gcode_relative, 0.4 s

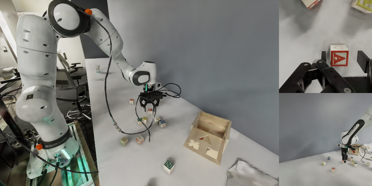R 548 -65 30, 0 -1 -100, -79 62 -1, 58. Camera 99 -579 513, 52 73 -45, 80 -59 -4

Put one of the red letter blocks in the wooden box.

G91 G1 X0.0 Y-0.1 Z1.1 A-0.3 B0.1 C0.5 S13.8
